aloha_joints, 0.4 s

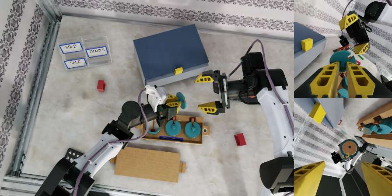R joints 11 130 120 -79 -74 59, 405 -62 217, -18 94 -28, -80 -30 -51, 79. L joints -28 101 46 46 33 -21, 376 6 181, 49 -86 -13, -75 -49 43, 13. Camera 188 83 946, 24 3 -97, 13 -99 0
[-0.489, 1.755, 0.805, 0.803, 0.577, -0.375, 0.14, 0.197, 2.275, 2.098, -1.373, -1.292, 1.038, 0.85]

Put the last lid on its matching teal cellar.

[-0.566, 1.551, 0.784, 0.355, 0.269, -0.561, 0.00, 0.194, 2.277, 2.095, -1.379, -1.309, 1.035, 0.85]
